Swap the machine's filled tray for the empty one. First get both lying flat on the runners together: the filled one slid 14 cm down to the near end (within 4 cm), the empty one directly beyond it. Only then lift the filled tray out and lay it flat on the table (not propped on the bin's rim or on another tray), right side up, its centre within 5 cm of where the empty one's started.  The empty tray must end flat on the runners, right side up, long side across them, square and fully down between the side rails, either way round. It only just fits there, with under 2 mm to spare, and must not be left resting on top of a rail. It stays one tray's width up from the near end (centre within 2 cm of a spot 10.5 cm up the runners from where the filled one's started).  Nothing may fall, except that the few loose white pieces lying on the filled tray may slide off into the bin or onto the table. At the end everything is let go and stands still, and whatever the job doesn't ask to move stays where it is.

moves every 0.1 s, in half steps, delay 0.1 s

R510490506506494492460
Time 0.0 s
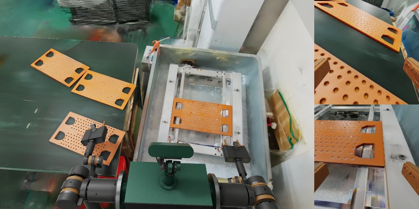C559 R622797362505536593600501494072e618793220 L405785389503535594595470508072e409809262

R520486509511490485460
R535474514519482475460
R545466518524476467470e614460491
R551464522526474459482e618456501
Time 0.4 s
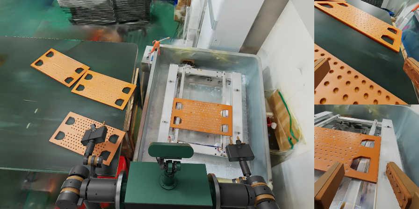C559 R626790365499522598599487504035e628790219 L405784389503535594595470508072e409809262

R551466524526472455493
R549462528526472457500
R547466530524472455500
R544468532522472453500
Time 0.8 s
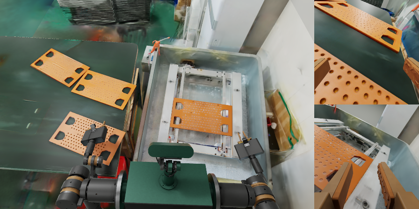C559 R634781370480505598586454520024e650783222 L405784389503535594595470508072e409809262

R540468534520472453500
R534472538520472453500e557496565
R530474541518472451500e545504574
R522480545514472449500
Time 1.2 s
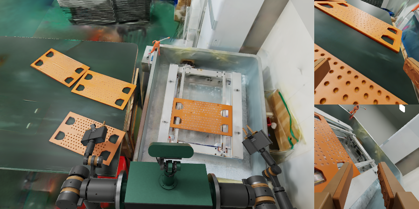C559 R640775377458501591558423527024e665779234 L405784389503535594595470508072e409809262

R516484549512474451500
R501492558508476448500
R485500565503476446500e551470602
R461516576494482450500e543464610
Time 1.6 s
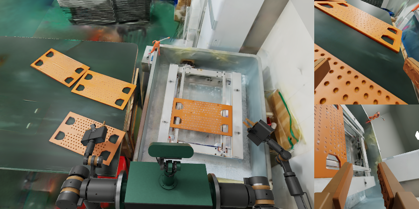C559 R640773387443515581517406529024e678772253 L405784389503535594595470508072e409809262

R444526591488490453500
R432536587480500467500
R428542585475510481500
R426544584472518493500
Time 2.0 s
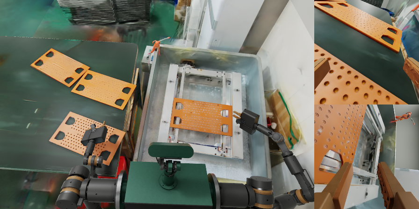C559 R626782404447542574488410542024e685762278 L405784389503535594595470508072e409809262

R422542586470526503500
R422542584471532513500
R424540584469536521500e425538618
R431534573469538529500e416556594
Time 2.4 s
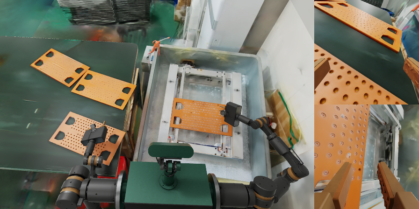C559 R611792422461558572503423564024e680758304 L405784389503535594595470508072e409809262

R435532569472542535500
R445528561476540537500
R455524560478542537500e416544554
R458522554478542539500e412550544
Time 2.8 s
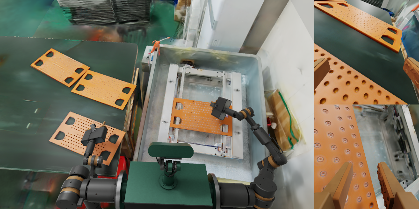C559 R600799436469563571542442570024e663766320 L405784389503535594595470508072e409809262

R458518552480542543500
R464520548482540541500
R476516547484542541500
R480512541488538537500e433526521
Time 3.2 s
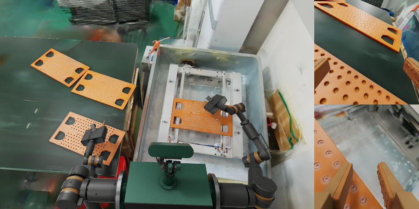C559 R594804447473565571576470557023e648773328 L405784389503535594595470508072e409809262

R484508535489534533500e437526517
R483504527491526528500
R489506517495516518500
R494502508496508508500
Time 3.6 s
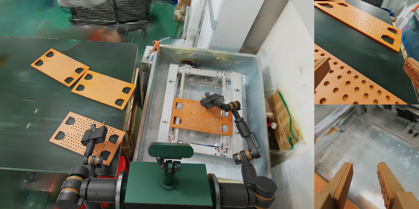C559 R592805454475564573591491539023e638776332 L405784389503535594595470508072e409809262

R496502502
Re492508498
Re492508496
R496502500
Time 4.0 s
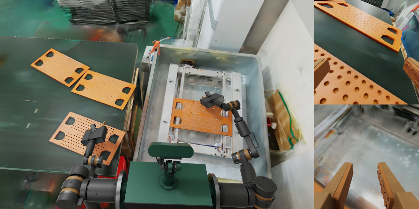C559 R592805455476564573593493537023e637776333 L405784389503535594595470508072e409809262

hold
hold
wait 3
R504512500
R506524502
